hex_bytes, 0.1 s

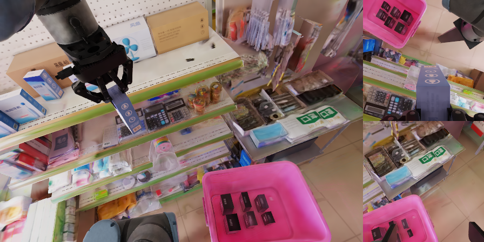R 439 326 177, 16 87 47, 95 -2 -30, 88. L -202 296 309, 0 100 0, -79 0 -62, 29. Camera 468, -12 79 60, 99 16 0

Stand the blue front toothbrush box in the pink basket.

8008008008008008000007656C18CD7FF80093DFFF
